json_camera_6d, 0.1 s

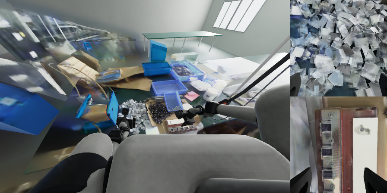R 279 199 633, -34 71 62, -11 -68 73, 60. L -133 181 651, 6 -9 99, 100 7 -6, 89. Base. Camera 697, 0 -70 -72
{"right": {"position": [0.279, 0.199, 0.633], "rotation": [-0.935, -0.177, -0.306, -0.110, -0.679, 0.726], "gripper": 0.060}, "left": {"position": [-0.133, 0.181, 0.651], "rotation": [0.061, -0.993, -0.096, 0.996, 0.066, -0.058], "gripper": 0.089}, "base": [0.000, 0.000, 0.000]}

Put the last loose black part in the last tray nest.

{"right": {"position": [0.313, 0.193, 0.629], "rotation": [-0.915, -0.237, -0.325, -0.068, -0.704, 0.707], "gripper": 0.060}, "left": {"position": [-0.134, 0.181, 0.651], "rotation": [0.060, -0.994, -0.096, 0.996, 0.066, -0.059], "gripper": 0.089}, "base": [0.000, 0.000, -0.001]}
